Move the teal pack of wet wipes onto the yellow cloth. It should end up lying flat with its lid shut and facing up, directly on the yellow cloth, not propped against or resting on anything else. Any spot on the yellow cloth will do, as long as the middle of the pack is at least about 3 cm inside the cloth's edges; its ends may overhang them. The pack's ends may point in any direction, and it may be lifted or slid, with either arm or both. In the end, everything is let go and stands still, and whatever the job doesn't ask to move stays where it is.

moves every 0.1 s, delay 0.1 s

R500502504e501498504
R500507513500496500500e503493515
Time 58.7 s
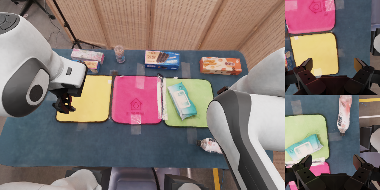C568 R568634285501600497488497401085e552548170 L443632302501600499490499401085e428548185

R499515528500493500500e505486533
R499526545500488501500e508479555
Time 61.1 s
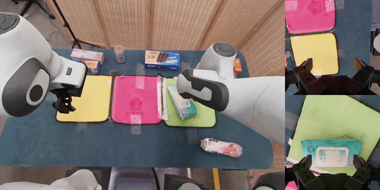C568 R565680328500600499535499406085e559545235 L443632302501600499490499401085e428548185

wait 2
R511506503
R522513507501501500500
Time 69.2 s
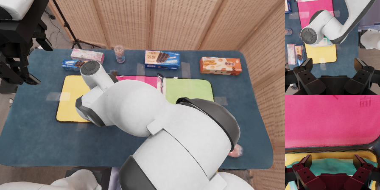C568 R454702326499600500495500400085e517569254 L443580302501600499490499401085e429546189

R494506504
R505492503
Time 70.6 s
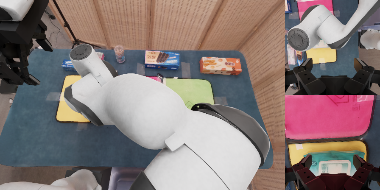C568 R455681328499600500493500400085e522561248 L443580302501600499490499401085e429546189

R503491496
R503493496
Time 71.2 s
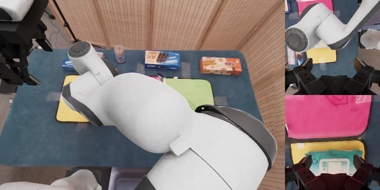C568 R455678327500600500493500400085e523560247 L443580302501600499490499401085e429546189

R502501497
R501500498
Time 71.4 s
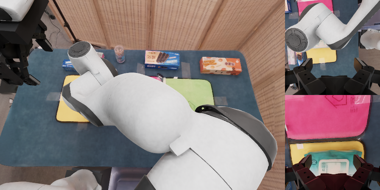C568 R455679327500600500494500400085e523560247 L443580302501600499490499401085e429546189

hold
hold
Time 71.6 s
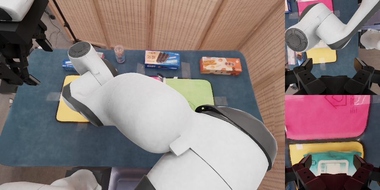C568 R455679327500600499494499400085e523560247 L443580302501600499490499401085e429546189

hold
hold
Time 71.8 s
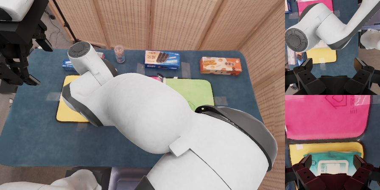C568 R455679327501600499495500400085e523560247 L443580302501600499490499401085e429546189

hold
hold
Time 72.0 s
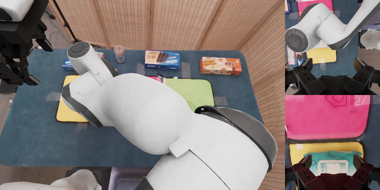C568 R455678327501600500495500400085e523560246 L443580302501600499490499401085e429546189

hold
hold
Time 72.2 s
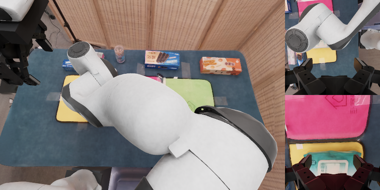C568 R455679327501600500495500400085e523560246 L443580302501600499490499401085e429546189

hold
hold
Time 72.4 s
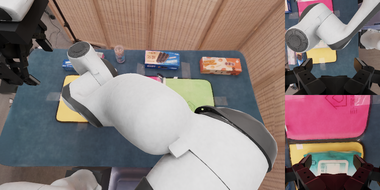C568 R455679327501600500495500400085e523560246 L443580302501600499490499401085e429546189

hold
hold
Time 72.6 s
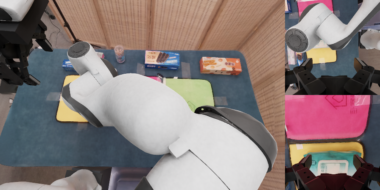C568 R455679327501600500495500400085e523560246 L443580302501600499490499401085e429546189

hold
hold
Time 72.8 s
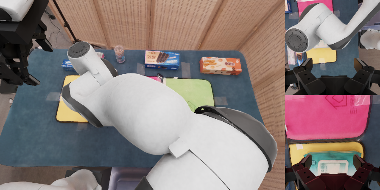C568 R455679327501600500495500400085e523560246 L443580302501600499490499401085e429546189

hold
hold
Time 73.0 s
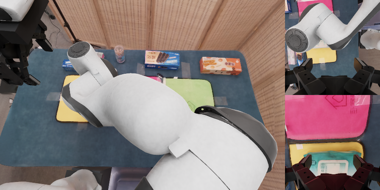C568 R455679327501600500495500400085e523560246 L443580302501600499490499401085e429546189

hold
hold
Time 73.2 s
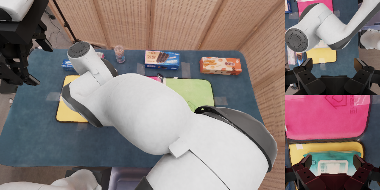C568 R455679326501600499494500400085e523560246 L443580302501600499490499401085e429546189

done
